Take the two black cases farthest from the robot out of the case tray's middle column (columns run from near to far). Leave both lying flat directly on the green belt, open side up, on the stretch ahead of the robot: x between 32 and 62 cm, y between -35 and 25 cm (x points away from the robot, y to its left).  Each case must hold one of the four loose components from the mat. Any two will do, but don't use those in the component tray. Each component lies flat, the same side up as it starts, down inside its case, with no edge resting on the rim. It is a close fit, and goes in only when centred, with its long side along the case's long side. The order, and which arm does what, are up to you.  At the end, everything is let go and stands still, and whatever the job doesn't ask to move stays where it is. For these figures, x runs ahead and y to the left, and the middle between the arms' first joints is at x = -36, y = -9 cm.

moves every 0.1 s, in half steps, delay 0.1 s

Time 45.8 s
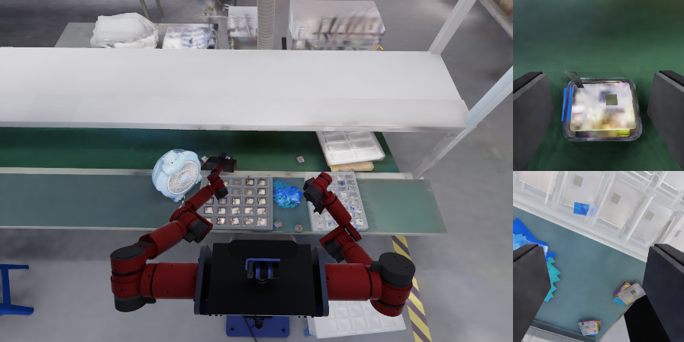C562 R571811369500600500545500411055e600779324 L459830451512564576599500484058e425767337

hold
L500488498
L500476496
L499466482
L496458472
L499472476
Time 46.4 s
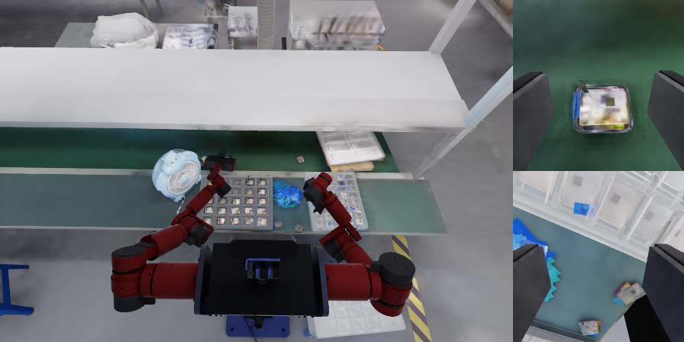C562 R571811369500600500545500411055e600779324 L458823449512564576599501484058e425772333

L501482484
L500492494
hold
hold
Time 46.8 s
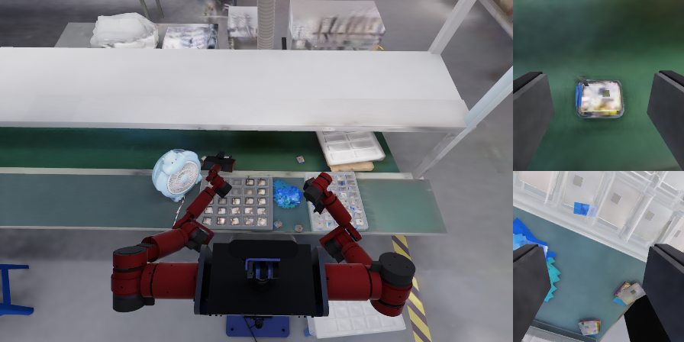C562 R571811369500600500545500411055e600779324 L458820446512564576599500484058e425776329

hold
hold
hold
hold
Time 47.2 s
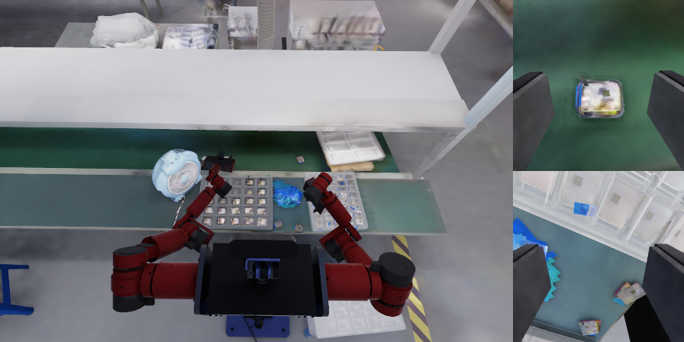C562 R571811369500600500545500411055e600779324 L458820446512564576599500484058e425776329

hold
hold
hold
hold
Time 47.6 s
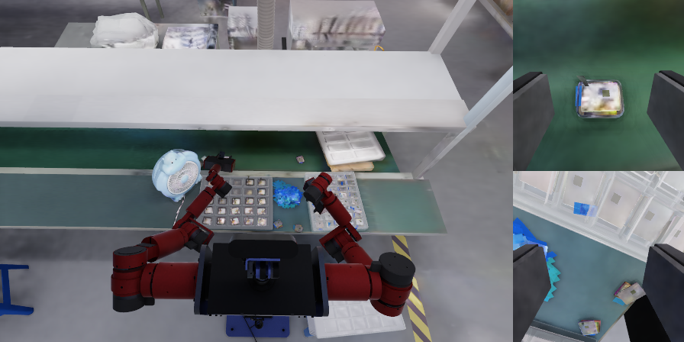C562 R571811369500600500545500411055e600779324 L458820446512564576599500484058e425776329

hold
hold
hold
hold
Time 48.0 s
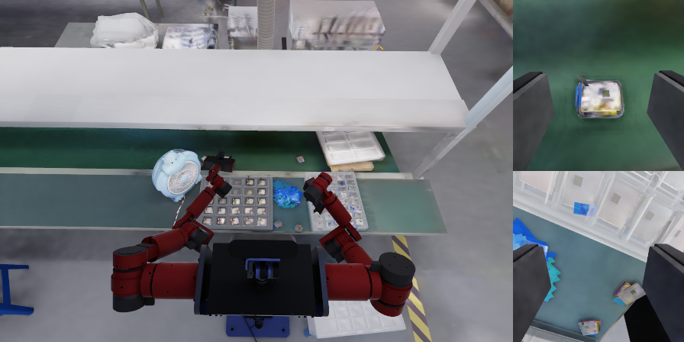C562 R571811369500600500545500411055e600779324 L458820446512564576599500484058e425776329

done
